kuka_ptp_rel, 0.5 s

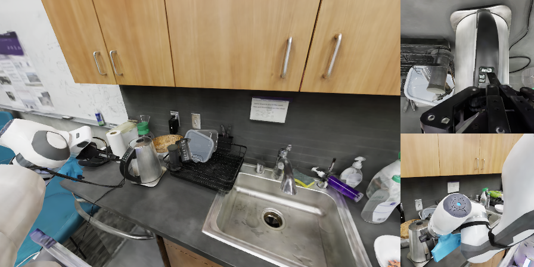R joints -46 -43 103 -157 9 182 62, 403 294 233, 67 -10 -73, 9 99 -5, 0. Camera 31 -291 638, 81 36 -47, 38 -92 -5

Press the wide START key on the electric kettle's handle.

PTP_REL {A1 -3.87, A2 -0.51, A3 3.09, A4 0.83, A5 -0.04, A6 1.89, A7 0.19}
GRIP(0.0)
